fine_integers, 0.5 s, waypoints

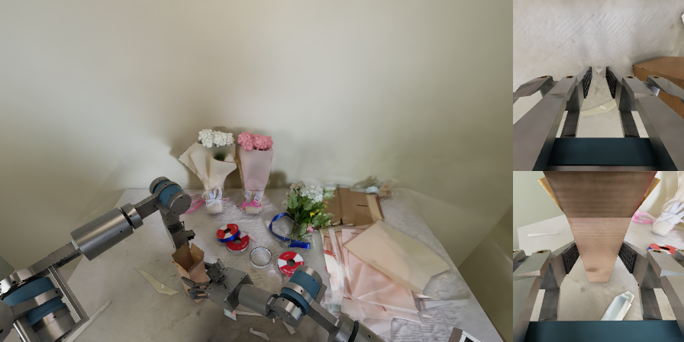R 440 189 132, 52 70 -50, 80 -60 0, 54. L 529 250 32, 1 0 -100, -80 -60 0, 25. Base. Camera 49 -1 806, 80 1 -61, 0 -100 0
44039,18931,13152,-21320,-10735,-12358,5411,52942,24990,3186,-28095,14018,-96,2451,0,0,0

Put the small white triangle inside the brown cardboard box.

44048,18920,13150,-21321,-10737,-12361,5115,52952,24995,1309,-28095,14018,-96,2635,0,0,19
